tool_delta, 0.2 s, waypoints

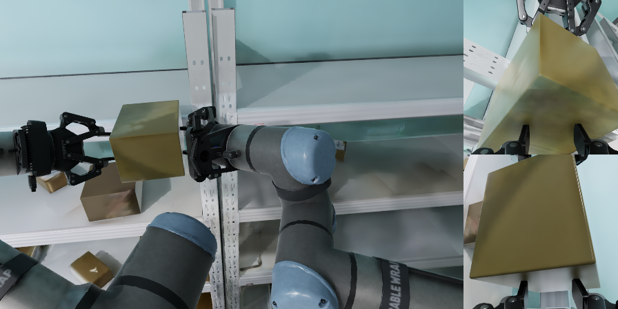R -102 321 543, -68 30 67, -6 -93 37, 48. L -250 324 528, 76 29 58, 9 83 -54, 47. Camera 696, -1 55 83, 100 2 0

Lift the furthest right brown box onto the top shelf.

R509520496500502500499 L514481492500499500499
